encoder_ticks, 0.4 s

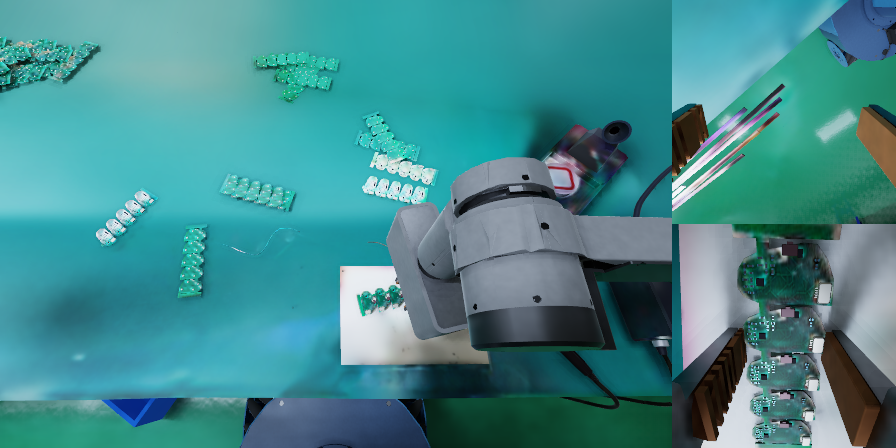R joints 30 86 -93 -94 -90 -13, 403 -102 15, 0 0 -100, -98 -22 0, 33. L joints -68 4 -116 -123 130 -4, 302 491 170, -29 -4 -96, -60 -77 21, 68. Base. Head 0 66. Camera 303 2 482, 41 0 -91, 0 -100 0
2389,3027,985,974,1023,1897,33,1274,2095,729,644,3530,2001,68,0,0,2048,2047,2797

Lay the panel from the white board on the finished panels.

2466,3032,1024,1051,1022,1867,27,1274,2095,729,644,3530,2001,68,0,0,2048,2048,2796
